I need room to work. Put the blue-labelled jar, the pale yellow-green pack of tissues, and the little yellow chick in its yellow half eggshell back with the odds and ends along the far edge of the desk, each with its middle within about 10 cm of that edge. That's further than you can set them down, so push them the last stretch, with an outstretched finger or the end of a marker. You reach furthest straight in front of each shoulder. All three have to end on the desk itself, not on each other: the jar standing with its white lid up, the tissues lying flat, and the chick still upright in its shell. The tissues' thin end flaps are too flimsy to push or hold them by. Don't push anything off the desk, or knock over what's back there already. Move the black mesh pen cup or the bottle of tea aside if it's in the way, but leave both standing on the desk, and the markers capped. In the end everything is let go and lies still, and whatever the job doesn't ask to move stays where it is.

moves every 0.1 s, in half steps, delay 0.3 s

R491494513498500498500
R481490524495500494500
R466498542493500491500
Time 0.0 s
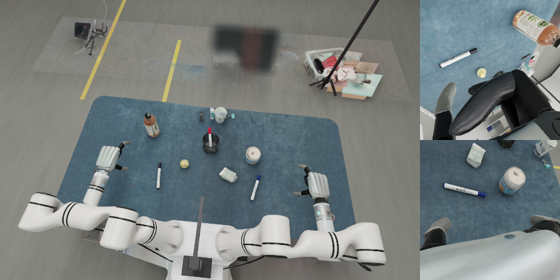C562 R599760342446572543525465590105e612686267 L408759370553576538508450586103e373691296

R459512553491502489500
R461514545491500493500
R460518543489500493500
R461524549487502487500
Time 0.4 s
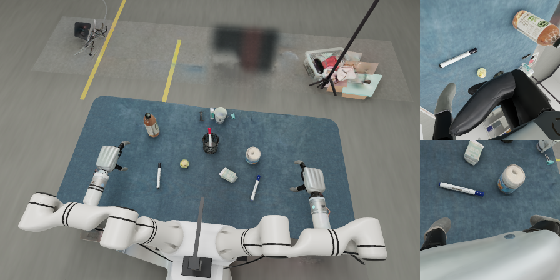C562 R595760348451578540523467592105e612684271 L408759370553576538508450586103e373691296

R452524556487502487500
R465516534491502495500
R465516534489500493500
R467528544484502484500
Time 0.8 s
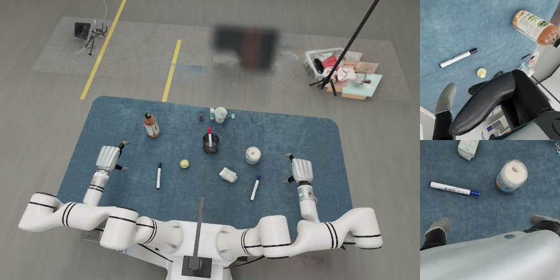C562 R588765357460585534521473594105e612685279 L408759370553576538508450586103e373691296

R449524552486500485500
R451528550484502486500
R455528551484502486500
R453526549486502485500
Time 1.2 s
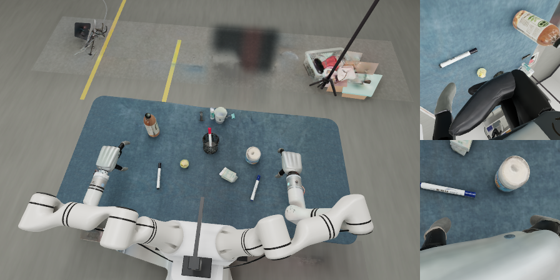C562 R582770365470592526519480596105e610688290 L408759370553576538508450586103e373691296

R459530551486502483500
R457532553486502485500
R457532553486502485500
R473518533491502491500
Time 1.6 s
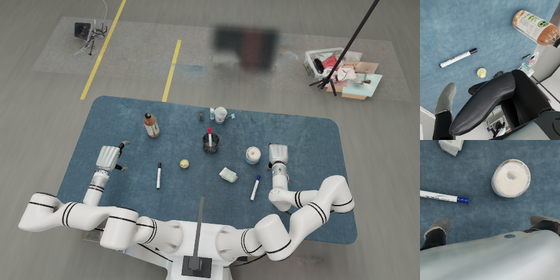C562 R574776375483597515519488598105e602693306 L408759370553576538508450586103e373691296

R477518527493500493500
R483526528493502491500
R473526529493500495500
R481520524495500494500
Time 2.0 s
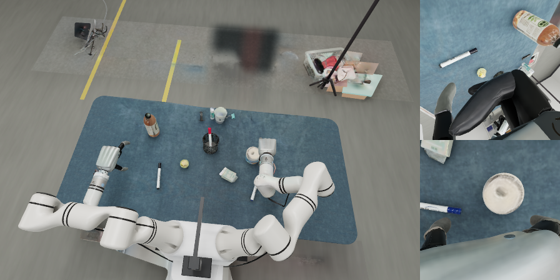C562 R567781384492599507519495598105e592696318 L408759370553576538508450586103e373691296

R486514518497500494500
R489514511
R493514509498500498500
R495514507
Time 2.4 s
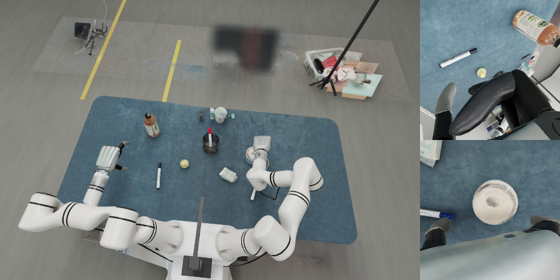C562 R564786389497600503519498598105e586699323 L408759370553576538508450586103e373691296

R495512507498500498500
R495512507498502496500
R495512507
R494510505
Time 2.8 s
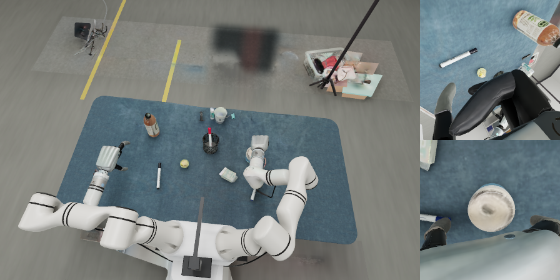C562 R562788391498600502519499598105e583701325 L408759370553576538508450586103e373691296

R498504502
hold
hold
hold
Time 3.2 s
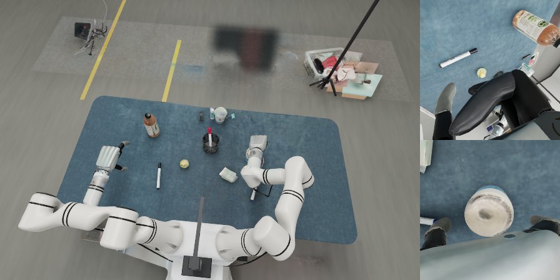C562 R561790392500600501520499598105e580703326 L408759370553576538508450586103e373691296

R500516500
R502526500
R502528498
R502520498
R500516498
R502516500
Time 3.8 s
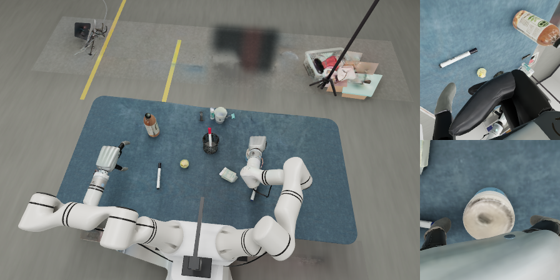C562 R561793392500600501520499598105e579705326 L408759370553576538508450586103e373691296

R502516500
R502514498
R500514498
R502512500
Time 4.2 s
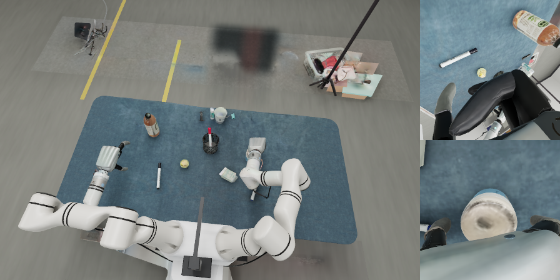C562 R561797392500600501520499598105e579707326 L408759370553576538508450586103e373691296

R502508500
hold
hold
hold
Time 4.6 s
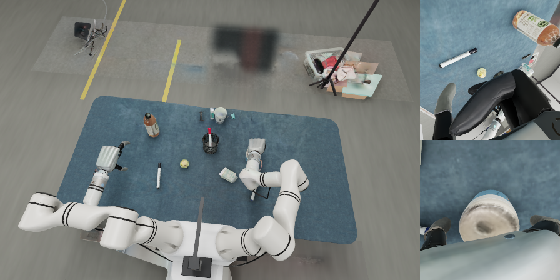C562 R561799392500600501520499598105e578709326 L408759370553576538508450586103e373691296

R500500500498500500460
R500500500498500500460
R500500500500500500460
R500498500500500500460
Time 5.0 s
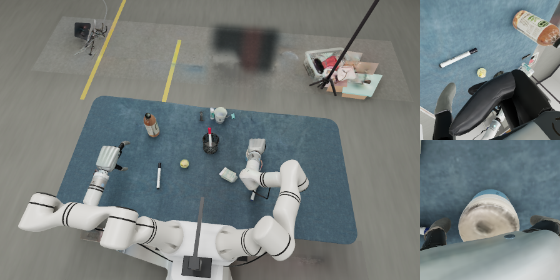C562 R561799392500600501520499598094e578709326 L408759370553576538508450586103e373691296

R500498502500500500460
R500500500500500500460
R499486510500498500490
R498470520500496500490
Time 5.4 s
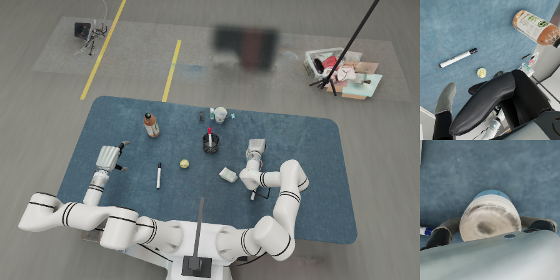C562 R561799392500600500520500598074e578709326 L408759370553576538508450586103e373691296

R494466541500492500490
R492472553500490500490
R493478567500488500490
R494482573500486500490
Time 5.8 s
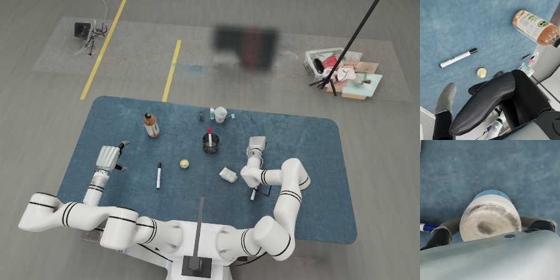C562 R561796394500600500518500598074e578706326 L408759370553576538508450586103e373691296

R495486561500488502490
R495490561500488502490
R493492569500486500490
R494494551500490500490
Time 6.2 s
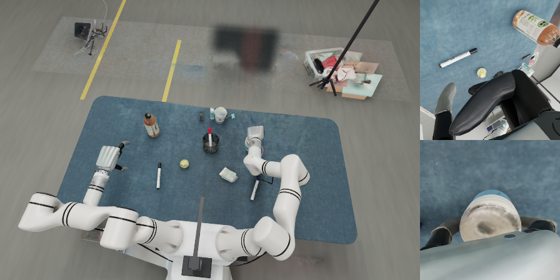C562 R560792407500600500509500600074e576702328 L408759370553576538508450586103e373691296

R493502543500492500490
R495510547500492500490
R498506534500494498490
R497512525500494498490
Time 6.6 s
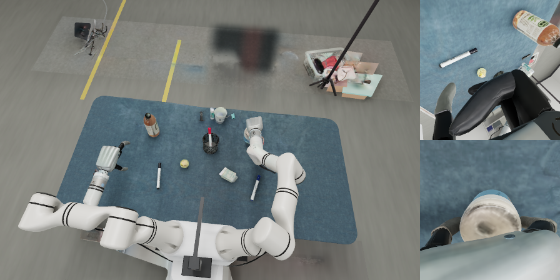C562 R559791419499600500502500600074e573703330 L408759370553576538508450586103e373691296

R496518523
R496520521500496500490
R495510513
R497510506
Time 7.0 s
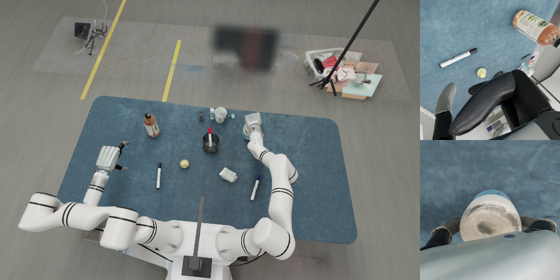C562 R558793426500600500497500600074e568707331 L408759370553576538508450586103e373691296

R498512504
R498514502
R498514500500498502490
R500514500
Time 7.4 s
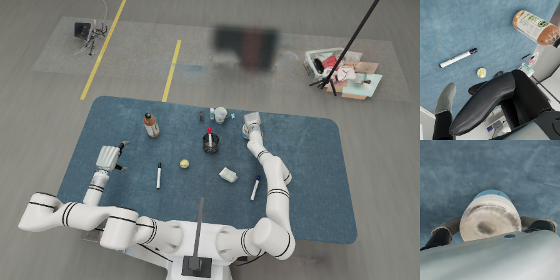C562 R558796428500600500496500600074e564712330 L408759370553576538508450586103e373691296

R502516500
R500510500
R500504500
hold
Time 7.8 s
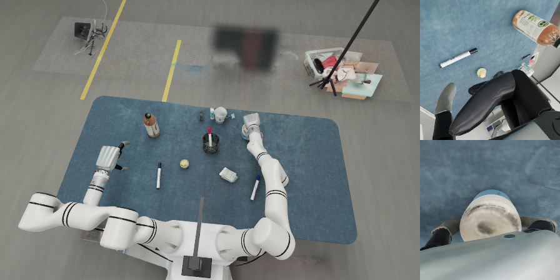C562 R558798428499600500495500600074e562715329 L408759370553576538508450586103e373691296

hold
hold
hold
R498500500500500500531
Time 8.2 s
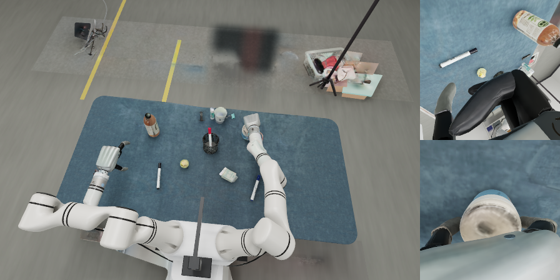C562 R558799428500600500495500600074e561717329 L408759370553576538508450586103e373691296

R498500500500500500531
R500500500500500500524
R502502500500500498507
hold
hold
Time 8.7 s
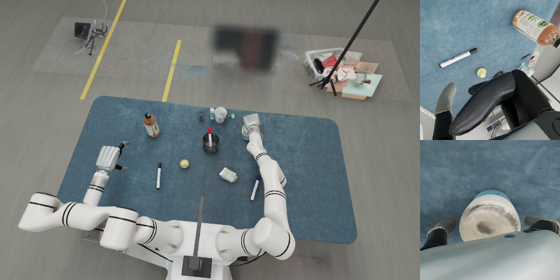C562 R558799428499600500495500600093e561717329 L408759370553576538508450586103e373691296

hold
R500476500
R500452500
R500444496500504502500
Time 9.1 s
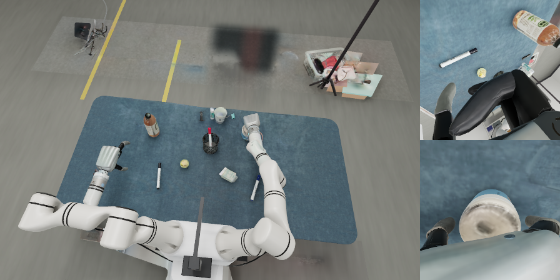C562 R558799428500600500495500600095e561716329 L408759370553576538508450586103e373691296

R492454485
R485470469500504500500
R482478460500508500500
R474488445500510500500
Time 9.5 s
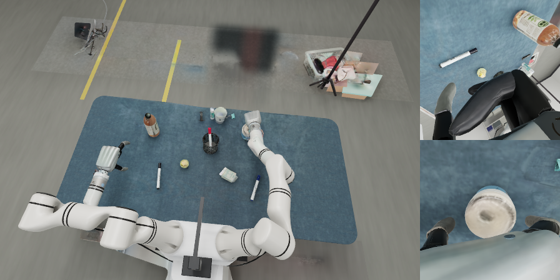C562 R558791428500600500496500600095e566707331 L408759370553576538508450586103e373691296

R469494437500512498500
R479500456500508500500
R479504458500508500500
R478506446500514500500
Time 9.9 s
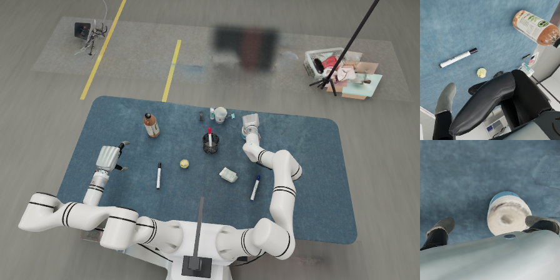C562 R553787418500600500502500600095e569699332 L408759370553576538508450586103e373691296

R467510437498514500500
R465514437500514500500
R467514437500516500500
R467518433498516500500
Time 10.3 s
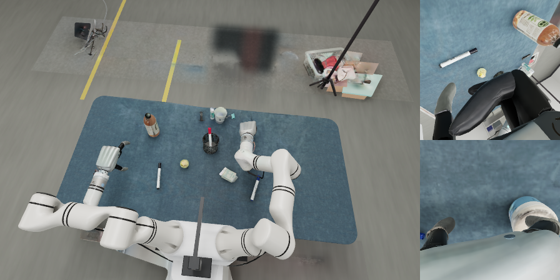C562 R549788408500600500510500599095e568699333 L408759370553576538508450586103e373691296

R467516435500516500500
R467518435500516500500
R467520435500516500500
R469520435500514500500
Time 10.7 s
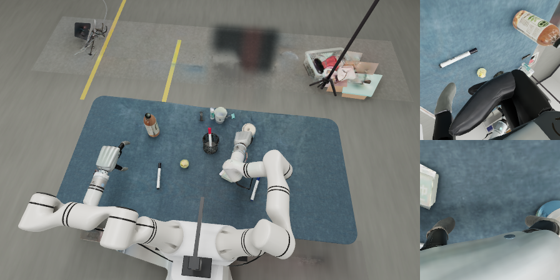C562 R543791395500600500522500598095e562703333 L408759370553576538508450586103e373691296

R467522433498514500500
R469522437498514500500
R480512462500508500500
R487512469500506500500
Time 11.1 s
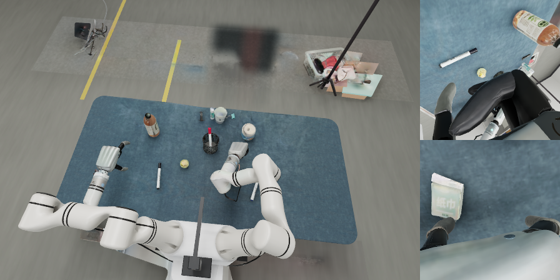C562 R536795382500600500532500595095e553710333 L408759370553576538508450586103e373691296

R487516469502508500500
R482520466
R487514471500504500500
R490510479500504500500e474502497
